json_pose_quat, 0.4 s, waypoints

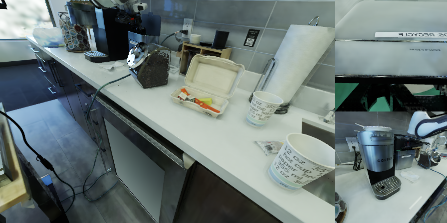R 838 109 157, 33 -7 -94, 17 99 -2, 53. Camera 206 -686 302, 64 53 -56, 68 -73 9
{"arm": {"position": [0.838, 0.109, 0.157], "rotation": [0.171, 0.082, 0.982, -0.023], "gripper": 0.053}}

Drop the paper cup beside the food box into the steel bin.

{"arm": {"position": [0.842, 0.111, 0.137], "rotation": [0.147, 0.074, 0.986, -0.008]}}
